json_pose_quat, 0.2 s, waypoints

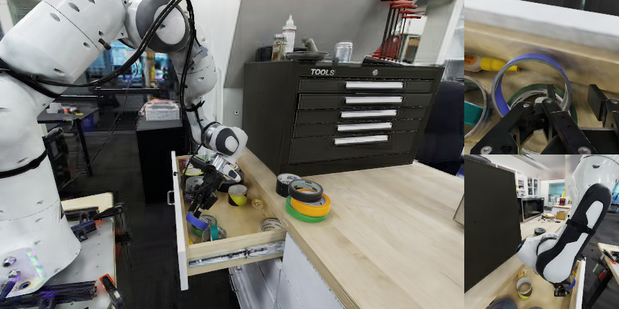R 389 128 -102, -63 -17 -76, -10 99 -14, 36. Camera 180 -539 388, 44 82 -36, 88 -47 2
{"arm": {"position": [0.389, 0.128, -0.102], "rotation": [0.338, 0.025, -0.937, 0.082], "gripper": 0.036}}

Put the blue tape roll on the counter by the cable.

{"arm": {"position": [0.387, 0.124, -0.107], "rotation": [0.324, 0.025, -0.943, 0.077]}}
